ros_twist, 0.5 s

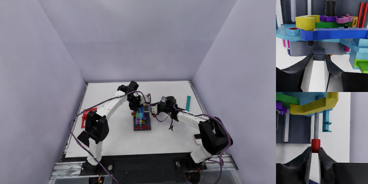R 394 -85 121, 41 80 -43, 71 2 71, 14. L 361 38 144, 0 -48 -88, -100 0 0, 22. Camera -55 41 878, 62 -2 -79, -4 -100 0

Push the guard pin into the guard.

right_twist: {linear: {x: -0.004, y: 0.006, z: 0.000}, angular: {x: 0.05, y: -0.12, z: 0.07}}
right_gripper: {position: 0.000}
left_twist: {linear: {x: 0.000, y: 0.000, z: 0.000}, angular: {x: 0.00, y: 0.00, z: 0.00}}
left_gripper: {position: 0.010}
